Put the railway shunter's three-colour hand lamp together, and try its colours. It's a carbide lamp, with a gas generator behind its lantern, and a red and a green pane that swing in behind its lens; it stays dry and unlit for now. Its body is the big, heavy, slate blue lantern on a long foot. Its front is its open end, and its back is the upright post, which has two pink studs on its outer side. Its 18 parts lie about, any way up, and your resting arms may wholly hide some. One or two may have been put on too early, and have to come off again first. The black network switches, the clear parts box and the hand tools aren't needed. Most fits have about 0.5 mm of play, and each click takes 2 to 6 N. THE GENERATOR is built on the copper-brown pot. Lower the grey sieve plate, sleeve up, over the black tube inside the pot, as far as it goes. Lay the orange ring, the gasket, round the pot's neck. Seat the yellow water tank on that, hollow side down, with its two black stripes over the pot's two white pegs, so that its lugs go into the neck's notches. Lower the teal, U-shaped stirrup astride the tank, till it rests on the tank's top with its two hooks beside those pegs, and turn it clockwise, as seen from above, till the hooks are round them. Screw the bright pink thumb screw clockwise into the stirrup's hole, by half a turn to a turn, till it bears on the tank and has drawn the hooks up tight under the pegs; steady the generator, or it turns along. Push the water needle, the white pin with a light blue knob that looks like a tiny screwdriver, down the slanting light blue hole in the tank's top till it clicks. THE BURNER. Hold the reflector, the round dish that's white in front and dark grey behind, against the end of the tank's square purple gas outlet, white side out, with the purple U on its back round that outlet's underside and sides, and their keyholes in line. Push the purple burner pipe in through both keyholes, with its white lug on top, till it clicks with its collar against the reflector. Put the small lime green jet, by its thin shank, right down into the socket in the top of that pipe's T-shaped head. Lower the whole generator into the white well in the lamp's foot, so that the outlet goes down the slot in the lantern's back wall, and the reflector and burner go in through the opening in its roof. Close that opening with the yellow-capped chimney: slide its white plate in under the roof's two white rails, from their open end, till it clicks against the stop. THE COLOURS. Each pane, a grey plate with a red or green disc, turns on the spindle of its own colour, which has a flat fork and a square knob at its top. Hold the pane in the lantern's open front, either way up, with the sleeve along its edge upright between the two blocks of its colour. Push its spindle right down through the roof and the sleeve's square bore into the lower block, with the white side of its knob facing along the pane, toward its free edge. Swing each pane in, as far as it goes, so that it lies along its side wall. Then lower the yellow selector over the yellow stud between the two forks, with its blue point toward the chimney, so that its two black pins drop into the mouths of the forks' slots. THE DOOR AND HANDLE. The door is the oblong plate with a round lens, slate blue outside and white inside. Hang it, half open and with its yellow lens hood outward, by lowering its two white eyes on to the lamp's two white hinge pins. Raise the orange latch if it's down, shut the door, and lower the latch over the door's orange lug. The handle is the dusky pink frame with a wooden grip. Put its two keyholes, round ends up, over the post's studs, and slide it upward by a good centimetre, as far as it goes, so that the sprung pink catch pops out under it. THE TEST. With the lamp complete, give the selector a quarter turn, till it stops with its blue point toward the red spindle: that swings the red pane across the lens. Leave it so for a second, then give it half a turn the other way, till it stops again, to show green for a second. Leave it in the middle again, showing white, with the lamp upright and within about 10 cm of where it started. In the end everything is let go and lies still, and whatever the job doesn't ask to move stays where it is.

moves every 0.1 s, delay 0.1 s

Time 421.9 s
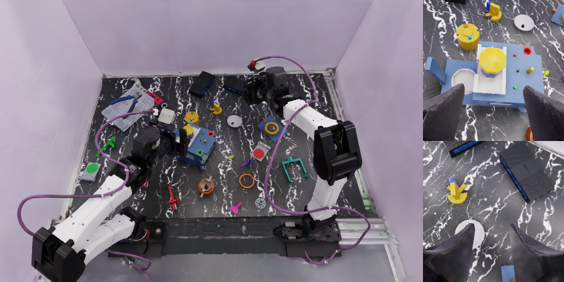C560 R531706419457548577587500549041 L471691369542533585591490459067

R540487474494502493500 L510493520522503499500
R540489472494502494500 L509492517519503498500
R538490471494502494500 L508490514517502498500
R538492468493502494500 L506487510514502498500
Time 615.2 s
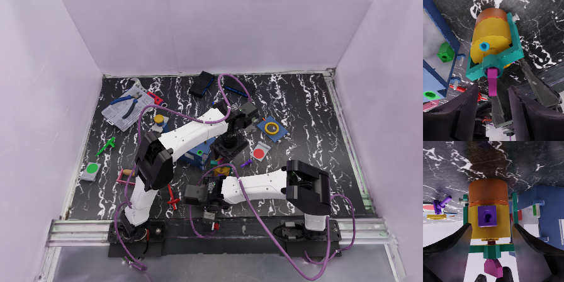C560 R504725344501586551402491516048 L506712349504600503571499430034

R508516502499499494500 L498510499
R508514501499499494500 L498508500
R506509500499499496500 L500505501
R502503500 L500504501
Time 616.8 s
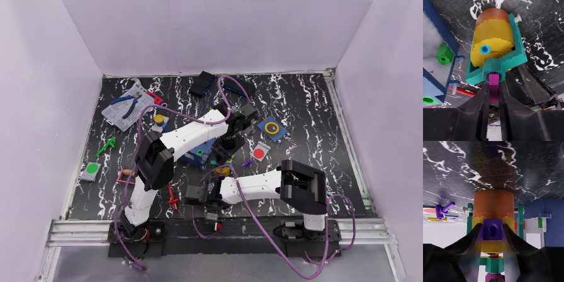C560 R506729345504587550401497514022 L505715349503600502572499431009

R501499500500501500478 L500500500500500500492
R501499500500501500478 L500500500500500500492
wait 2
L500500500500506500492
L500500500500512500492
L500500500500518500492
L500500500501523501492
L499500501501527501492
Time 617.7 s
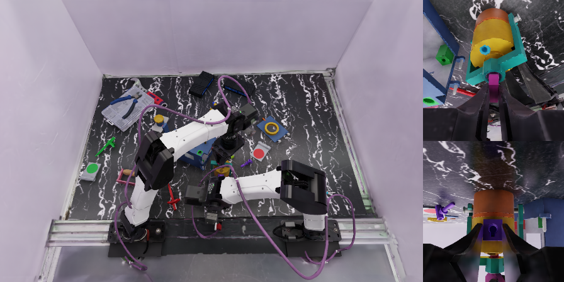C560 R506729345504587550401497514022 L505715349504600501570498429009

L499500501501530501492
L499500501501526501492
L499500502501522501492
L499500502501518501492
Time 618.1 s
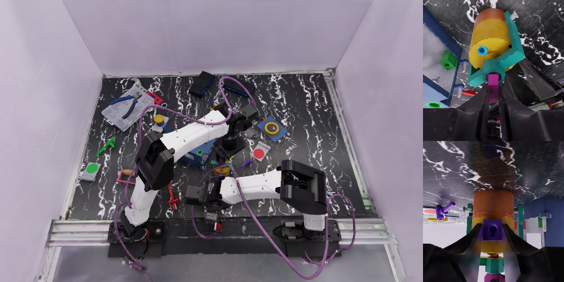C560 R506729345504587550401496515022 L505715348504600501561498421009

L499500502502516501492
L499500502502515502492
L499500502502514502492
L499500502502514502492
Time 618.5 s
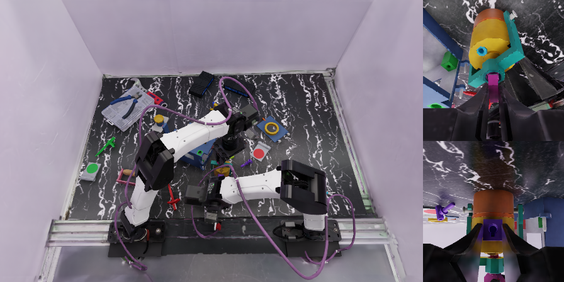C560 R506729345504587550401496515022 L505715348505600500558497419009

L499500501501514502492
R500499500501499500527 L499500501501513501527
R500499500501499500527 L499500501501513501527
R500500500501499500525 L499500501501512502524
L499500500501507502500
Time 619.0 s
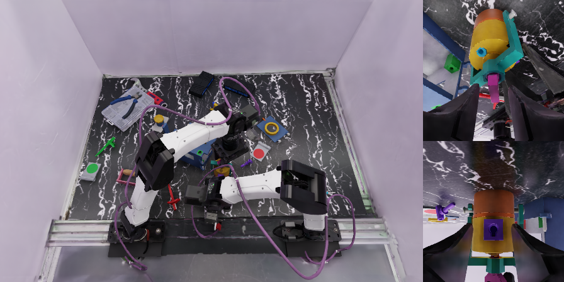C560 R506729345504587550401496515047 L505715348505600500551497414034

L500500500501503501500
L500498501
L500497502
R499492498 L500489501501491499500
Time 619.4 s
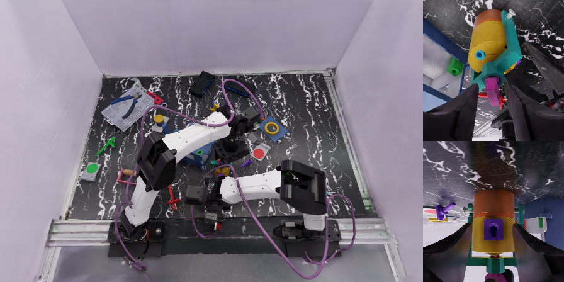C560 R506729345504587550401496515048 L505716348504600500546498411035

R500485495500500500500 L501482500500485497500
R500478494 L501475500500485497500
R498472494 L500470499500488497500
R495475495 L498477498499491498500
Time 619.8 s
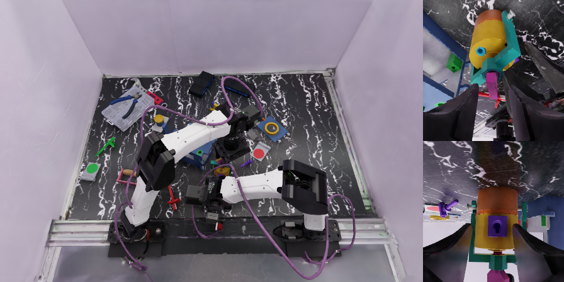C560 R507728345506587549401498515048 L506713349505600501551499414035

R496483495 L496485498499493500500
R498491496 L495493497498494500500
R498494497 L497494499498495500500
R496494497 L499494500499495499500
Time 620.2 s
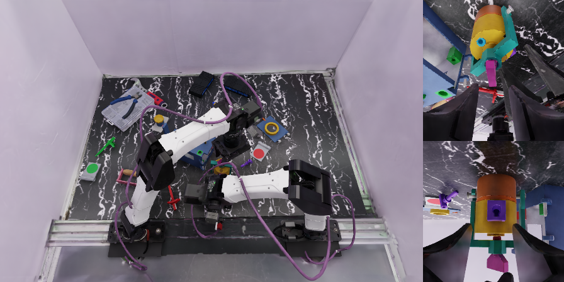C560 R507723344505587549401497515048 L506709348505600502553499416035

R496494498 L499494500499495499500
R495495498 L499496500499496499500
R497496499 L499498500
R498497500
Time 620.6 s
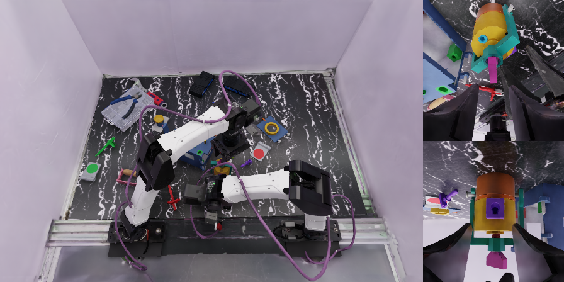C560 R506722343505587550401497515048 L505708349505600502556499417035

L502499499
L502499499
L502500499
hold
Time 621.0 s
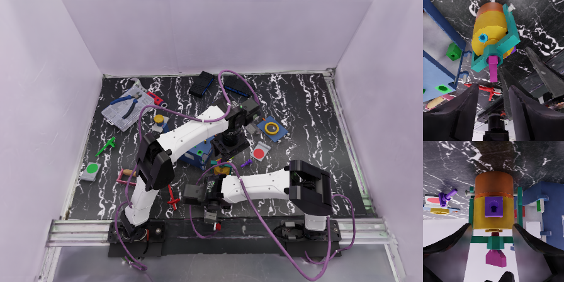C560 R506722343504587550401496515048 L505707349505600501557498418035

hold
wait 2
R500500500500500500491 L503495506502500497500
R500500500500500500491 L506489513504499495500
R498497500500500500493 L499480522506496491500
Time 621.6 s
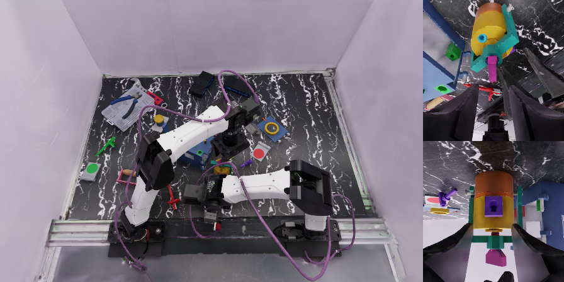C560 R506722343504587550401496515042 L506707349506600501557497418035

R496494500 L491474530507494489500
R494492500500500501500 L483473531507493490500
R493485502500501503500 L477468530508493488500
R494479503500502503500 L475463527510495487500
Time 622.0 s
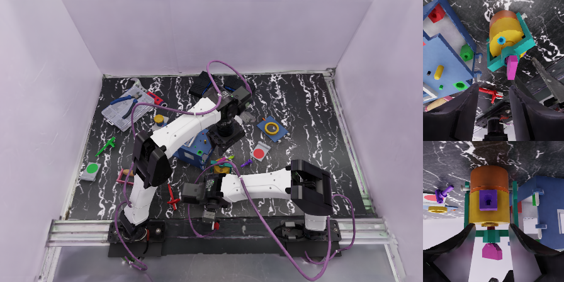C560 R504719344503587550401494515039 L503703357512599504564496423035

R494473505500503504500 L474463524510495487500
R500468510499506505500 L469468521510495489500
R508466514498508505500 L465476518509495491500
R514468516497508504500 L465482515508496492500
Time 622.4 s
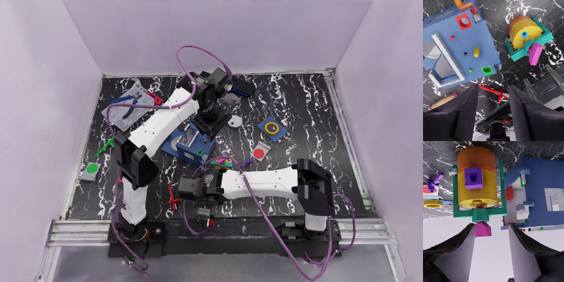C560 R501710345498586551402488517039 L494692364521597514571494429035

R524471520496510504500 L465483514508495492500
R530476520495511503500 L465482513509495492500
R534479520494512503500 L464483512509495492500
R537483519494512503500 L462484509510495493500
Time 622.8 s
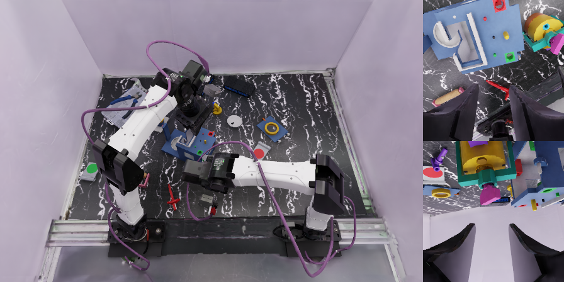C560 R508700351499586550405483526039 L481687368525595520577493436035

R539486518494512504500 L461486507510495493500
R540489516494512504500 L462487505511495494500
R542494514494512503500 L462489502511495494500
R544500512493512502500 L462491501512495494500
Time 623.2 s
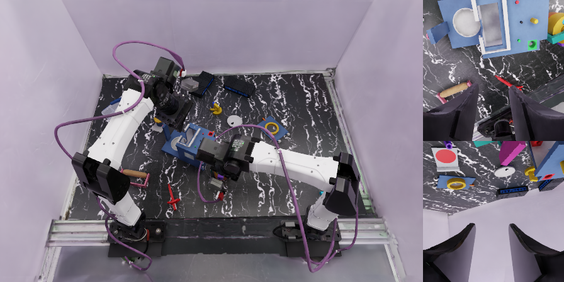C560 R518692356500587549410479537039 L469684369527592527582492443035

R546505510492511501500 L462493499511495495500
R548510506492511501500 L462495497512494496500
R548511504492511501500 L463497496512494496500
R546512502492511501500 L464500494512494497500
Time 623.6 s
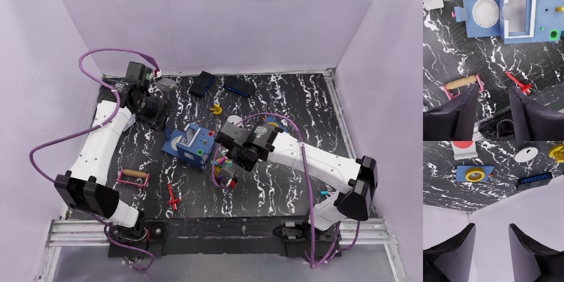C560 R534688360502588547418475551039 L454681367528589537588493453035

R545514500492511502500 L464503492513494497500
R545517498492511502500 L466506491514494498500
R545518496492510502500 L467509490513494499500
R544519493492510502500 L470513490514494500500
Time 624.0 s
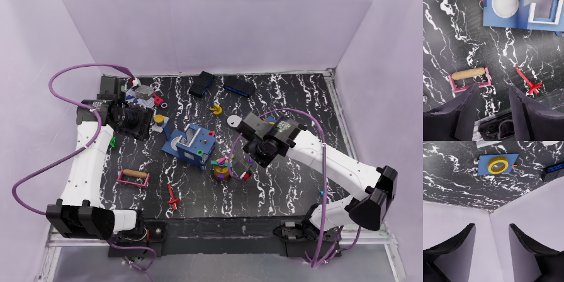C560 R548688361505589545426473562039 L442682362526585546592493462035

R543521492492510503500 L471517490513494500500
R541523490492510503500 L473522490513494501500
R540525487492510503500 L480520495511496501500
R538527485492510503500 L487519502510499502500
